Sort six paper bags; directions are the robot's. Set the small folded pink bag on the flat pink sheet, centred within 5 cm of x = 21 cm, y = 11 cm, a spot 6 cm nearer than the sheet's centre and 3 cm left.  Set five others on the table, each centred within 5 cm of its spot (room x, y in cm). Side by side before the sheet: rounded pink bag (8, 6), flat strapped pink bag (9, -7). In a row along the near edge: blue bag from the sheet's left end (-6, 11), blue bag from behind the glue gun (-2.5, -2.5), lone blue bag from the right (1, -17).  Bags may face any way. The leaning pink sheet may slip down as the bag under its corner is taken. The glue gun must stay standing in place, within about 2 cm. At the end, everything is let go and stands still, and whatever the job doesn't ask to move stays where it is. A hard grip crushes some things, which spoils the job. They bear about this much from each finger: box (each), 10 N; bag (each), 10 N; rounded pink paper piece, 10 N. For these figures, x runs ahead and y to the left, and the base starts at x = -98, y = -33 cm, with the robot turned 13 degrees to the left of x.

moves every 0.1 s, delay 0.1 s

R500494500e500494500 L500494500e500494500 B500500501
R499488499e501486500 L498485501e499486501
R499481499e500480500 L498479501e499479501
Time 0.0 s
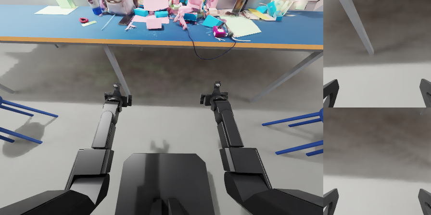C560 R577628350512553584599484496099e580605232 L436630348490555583598518500099e431605231

R499475499e500473499 L499472501e499473501
R500470499e501468500 L499468500e500468500
R499466499e501465500 L499464501e500465500
R499462499e500461499 L499461501e500461501
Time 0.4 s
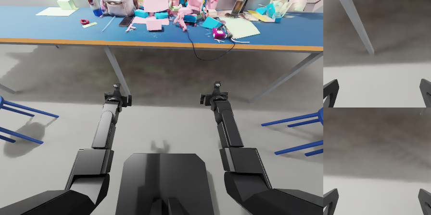C560 R573627349512554583599484496099e577603232 L432628347490556582598518500099e427603230

R499459500e499457499 L500457502e500457500
R499458501e499453499 L499456502e500453500
R500458501e499449499 L499456502e501449500
R499457501e498446499 L499456502e502446500
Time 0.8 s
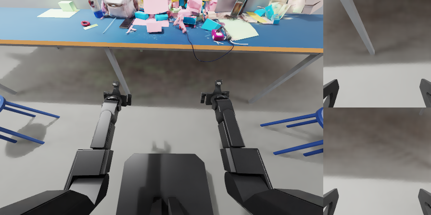C560 R581625350513555583599484495099e584605233 L439626348490556582598518500099e433605232

R499456502e496442499 L500455502e504442500
R498456502e495438499 L500455503e505438500
R498463502e494442499 L500462503e506442500
R498462503e493438499 L500462504e507438499
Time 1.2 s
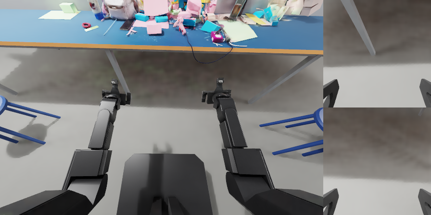C559 R579622352513554583599484495099e583605235 L437623350490556582598518500099e430604234

R498468502e493441499 L500467503e507441499
R498464503e493437499 L500463503e507437499
R499467503e493440499 L499466503e507440499
R499463503e492436499 L499462503e508436499
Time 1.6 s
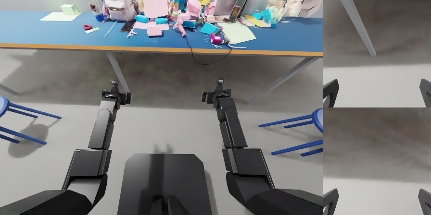C560 R579624348513554583599484496099e584607231 L438625346490556582598518500099e430607230

R499467502e492440498 L499466503e508440499
R499470503e492443498 L499469503e508443499
R499467502e492439498 L499467503e508439499
R500471501e492442498 L498470502e508442499
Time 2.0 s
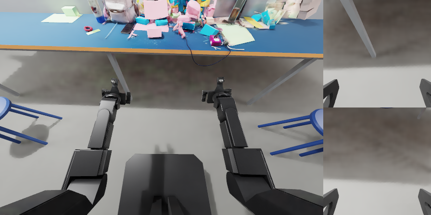C560 R575623351513554583599484495099e580607234 L434624350490556582598518500099e426607233

R499467502e492438498 L499466502e508438499
R500470502e492441498 L499469502e508441499
R499466502e492437498 L499465503e508437499
R500469502e492440498 L499468502e508440499
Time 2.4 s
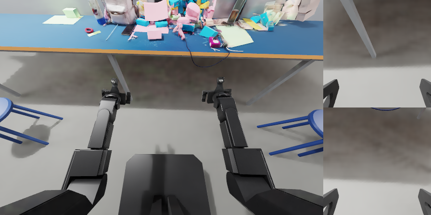C561 R577622349512554583599484497099e584605233 L436623346489556582598518501099e430605230

R499471502e492443498 L499471503e508443498
R499468502e492439498 L499467502e508439498
R500471501e492442498 L499470502e508442498
R499467502e492438498 L499466502e508438498
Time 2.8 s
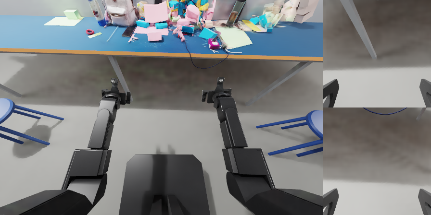C559 R576621352513554583599484495099e581605235 L435622351490556582598518500099e427605235

R500470502e492441498 L499470502e508441498
R499466502e492437498 L499465502e508437498
R500469502e492440498 L499469502e508440498
R499471502e492443498 L499471503e508443498
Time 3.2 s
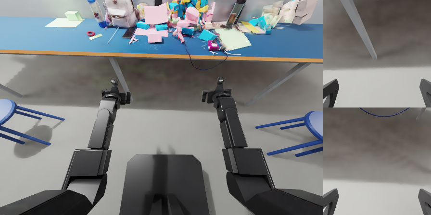C560 R580617351513554583599484496099e585601234 L439618349490556582598518500099e432600233

R499468502e492439498 L499468502e508439498
R499471502e492442498 L499470502e508442498
R499468502e492438498 L499466502e508438498
R499470502e492441498 L499470502e508441498
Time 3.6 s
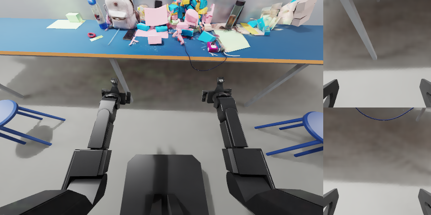C560 R578620350513554583599484495099e582604234 L437622350490556582598518499099e428604233

R499466502e492437498 L499466502e508437498
R499469502e492440498 L499469502e508440498
R499472502e492443498 L499472503e508443498
R499468502e492439498 L499468502e508439499
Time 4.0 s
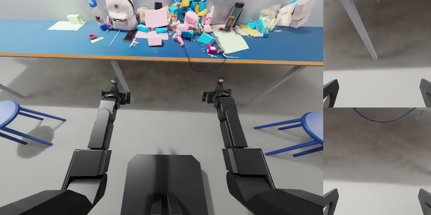C560 R576623348513553584599484495099e580607231 L435624347490555583598518499099e427607231

R499471501e492442498 L499470502e508442499
R499467502e492438498 L499466502e508438498
R499471502e492441498 L499470502e508441498
R499466502e492437498 L499466502e508437498
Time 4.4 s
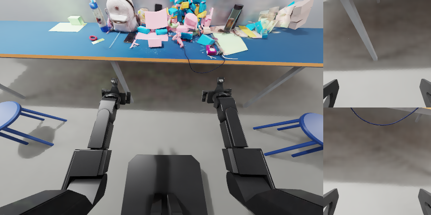C560 R579624351513554583599484495099e584608234 L438625350490556582598518499099e430608234

R499469502e492440498 L499469502e508440498
R499472502e492443498 L499472503e508443498
R499468502e491439498 L499468502e508439498
R499472501e491442498 L499470502e508442498
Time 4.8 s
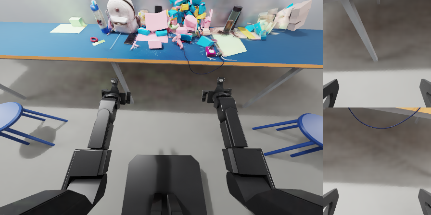C560 R581625351512554583599484496099e587609235 L440626349489555583598518500099e433609233

R499467502e492438498 L499466502e508438498
R499471502e492441498 L499470502e508441498
R499466502e491437498 L499466502e509437498
R499469502e492440498 L499469502e508440498
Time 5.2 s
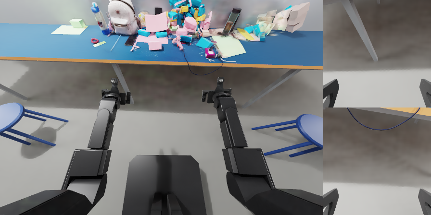C560 R575622344514554583599484494099e579606228 L434623344491556582598518499099e425605228

R499472502e492443498 L499472503e508443498
R499468502e492439498 L499468502e508439499
R499471501e492442498 L499470502e508442498
R499468502e492438498 L499467502e508438499
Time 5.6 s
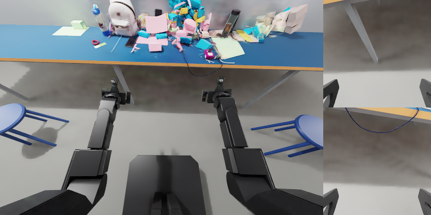C560 R578622349513554583599484495099e582606232 L437624348490556583598518499099e428606232

R499471502e492441498 L499470502e508441499
R499467502e491437498 L499466502e509437498
R499470502e492440498 L499469502e508440498
R499472502e491443498 L499472503e508443498
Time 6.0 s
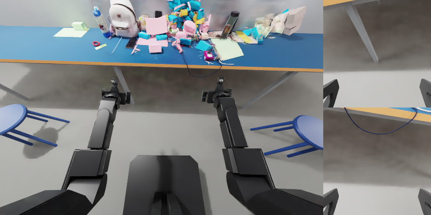C559 R581622350513554583599484496099e586606233 L440623349490556582598518500099e432606232

R499468502e492439498 L499468502e509439498
R499471501e492442498 L499470502e508442498
R499470502e492440498 L499468502e508440498
R499473502e492443498 L499472502e508443498
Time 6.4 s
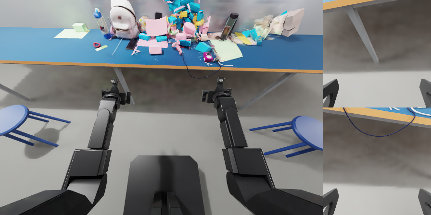C560 R572622348513554583599484495099e577606232 L431623347490555583598518500099e423606231

R499475502e492446498 L499474502e508446498
R499478501e492449498 L499477502e508449499
R500482500e492452498 L499481501e508452499
R500484500e493454498 L499483501e508455499
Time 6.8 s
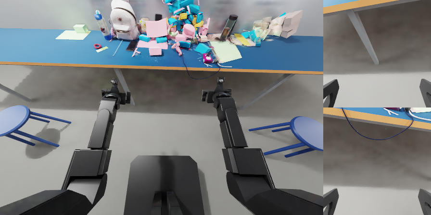C560 R577622351513552584599484495099e581605234 L436624350490554583598518499099e428605234

R499485499e493457498 L499482500e507457499
R499484500e493460498 L499482500e507460499
R499483500e493463498 L500482500e507463499
R499483499e494466498 L500483500e507466499
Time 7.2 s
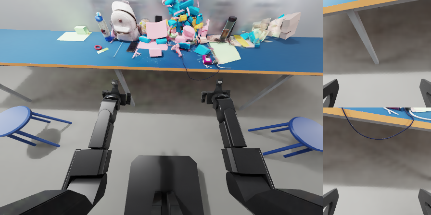C560 R577624348512553584599484497099e582604231 L435625346490555583598518500099e429603230

R500483499e495468498 L501483500e505469499
R501483500e497471499 L500483500e504471499
R501483500e497474499 L500483500e503474499
R501483499e498477499 L500482500e502477500
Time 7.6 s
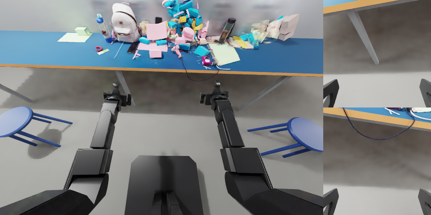C561 R576629347513554583599484496099e580607230 L435631346490555583598518499099e429607229

R500482500e499479499 L500483500e501479500
R500484500e499482499 L500484500e501482500
R500487500e499485499 L500487500e501485500
R500490500e499488499 L500490500e501488500
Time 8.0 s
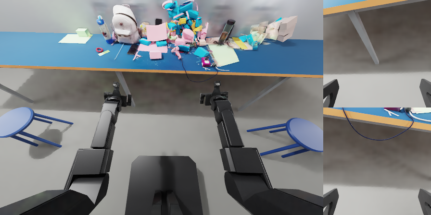C560 R576624354512554583599484496099e579602236 L435625352490555583598518500099e429601235

R500493500 L500493500
R500495501 L501495501
R500497501 L501497501
R500497500 L500497501
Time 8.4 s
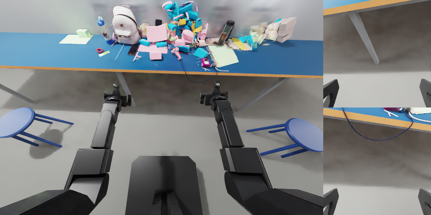C560 R576625354512554583599484496099e579602236 L435626352490556583598518500099e428602235

R500497500 L501498500
R500497501 L500497501
R500497500 L500498501
R500497500 L500498500
R500498500
R500498500
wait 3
R503496493499499500500 L501497499499503502500
R505495486498498501500 L501495497498506503500
R508494479498498501500 L500491496497510506500
R513493476497498500500 L498489495496513508500
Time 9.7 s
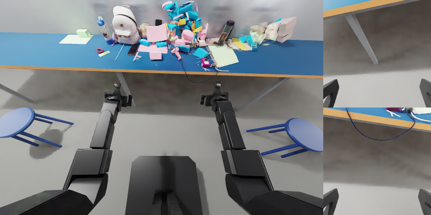C560 R577624348509556582599485499099e582602231 L436625351496558581596523488099e424600235

R513490472497497501500 L500488494496514508500
R513487470497497501500 L501487494496515508500
R514487467496497500500 L502487495496515507500
R514487468496497501500 L500486496496515508500
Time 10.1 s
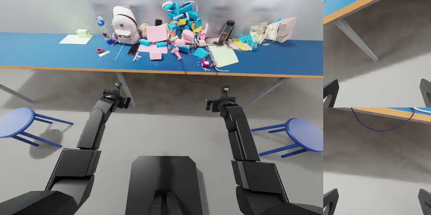C560 R580621337505561579599487504099e587600222 L437623348505564577590531468099e415596236

R514486468497496501500 L501484497496515508500
R515486467497496500500 L501482498497515508500
R515487465496497500500 L501483498497515508500
R513487466496496501500 L501485497496515508500
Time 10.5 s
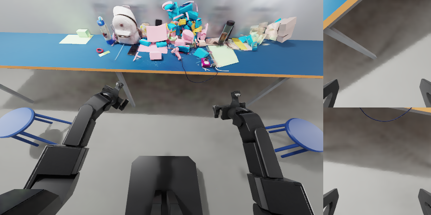C560 R585618324499566576599491509099e594595210 L438620345514570570576537447099e405590239

R512486467496496500500 L501484498496515508500
R515487467496496500500 L501484498497515508500
R512487467496496501500 L501484497497515507500
R515488465495497500500 L501486496496515508500
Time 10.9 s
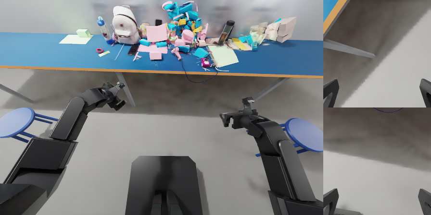C560 R590613309492570571599495516099e601587197 L439615343522577559555540427099e396582245

R512487466496496501500 L500485497496515509500
R513488466496496500500 L501485497496514508500
R514488467495496500500 L500486497496514508500
R513488467495496500500 L500487496495515507500
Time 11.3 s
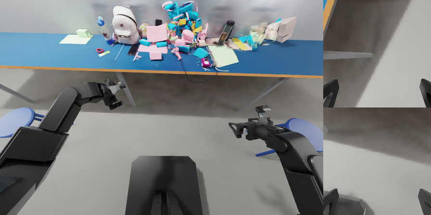C560 R594610295487574566598498522099e607577186 L441611340525584549532540414099e391575252

R513489470496496499500 L498487498496514508500
R510491473496497500500 L496489499497511507500
R508493481497498500500 L497494498496507505500
R506493486498498500500 L496496498496506505500
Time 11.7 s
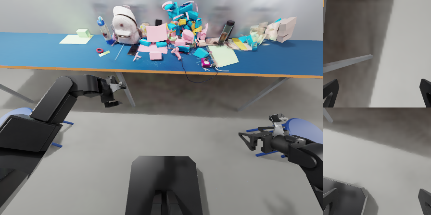C560 R598607285484577561597500525099e610568178 L442608338525588541514538409099e388570257

R504493488 L497494499497507504500
R505495488498498500500 L496493500498506504500
R503496490 L495495500498504503500
R504496493 L496497500498503502500
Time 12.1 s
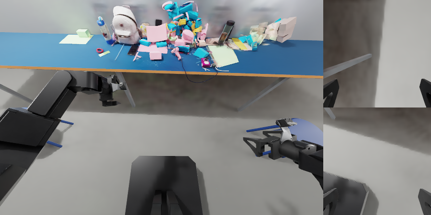C560 R599606281483578560596500527099e611565175 L442606338525590537505537407099e387567260

R502496493499499501500 L495497500498502502500
R502496493 L496496501498502502500
R503496493499499500500 L496496501498502502500
R502496494499499500500 L496496501
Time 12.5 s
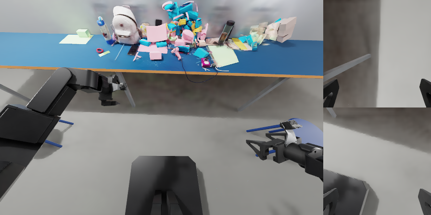C560 R600605279482579559596501527099e611562173 L442606337524591534499535406099e387566262

R501497496 L495498501
R500497499 L495499500
R500497500 L495499500
R500497500 L495499500
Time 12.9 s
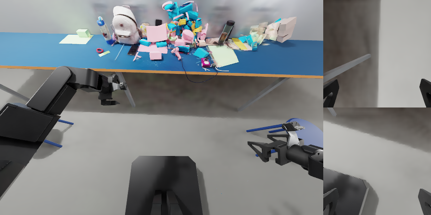C560 R601605278482579559596501528099e611561172 L442606337524591534499535406099e387566263

R500497500 L497498501
R500498500 L499498501
L499498501
hold
